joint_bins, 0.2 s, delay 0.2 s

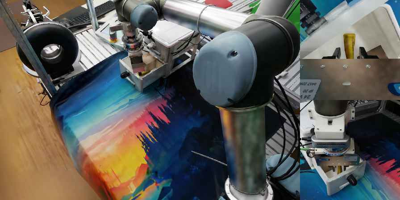R joints -6 -57 72 -99 -96 -62, 671 14 47, -12 -9 -99, 83 -55 -5, 35. Camera 150 409 713, 43 -39 -81, -64 -77 3

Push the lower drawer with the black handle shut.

129 125 119 140 128 129 83
